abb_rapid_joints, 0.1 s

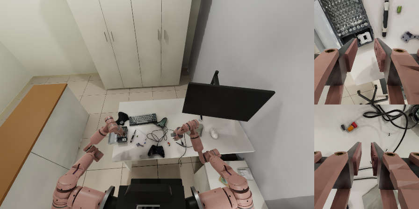R joints -48 91 87 -92 15 114 -70, 472 -170 105, 24 15 -96, 96 9 26, 15. L joints -135 -82 120 -99 -36 119 -43, 474 297 135, 12 -3 -99, -25 -97 0, 27. Camera -53 -36 1205, 64 2 -77, 1 -100 -1
T_ROB_R: MoveAbsJ [-47.8,90.5,87.0,-91.9,15.3,114.3,-69.9], vmax, fine, tool0;
T_ROB_R: g_MoveTo 14.6;
T_ROB_L: MoveAbsJ [-135.1,-82.1,120.1,-99.0,-36.0,119.0,-43.0], vmax, fine, tool0;
T_ROB_L: g_MoveTo 27.4;

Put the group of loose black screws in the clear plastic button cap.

T_ROB_R: MoveAbsJ [-36.7,87.4,86.6,-65.8,16.3,110.3,-86.8], vmax, fine, tool0;
T_ROB_R: g_MoveTo 16.2;
T_ROB_L: g_MoveTo 28.2;
